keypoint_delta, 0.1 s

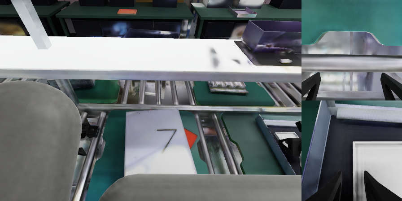R 628 623 346, -2 72 69, 100 -1 3, 31. L -281 621 326, 29 96 0, -1 0 -100, 85. Base. Camera 666, 1 71 70, 100 -1 0

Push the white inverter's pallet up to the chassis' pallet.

R502481499499501501508500500 L511530496501500494502501503
